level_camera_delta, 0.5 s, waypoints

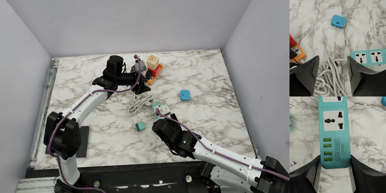R 100 794 238, -11 71 70, 91 -21 36, 50. L 3 705 428, 91 34 22, 29 -16 -95, 52. Camera 889, -1 89 45, 100 1 0

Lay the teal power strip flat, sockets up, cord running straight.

R461533510471536516458 L500499500500500500501
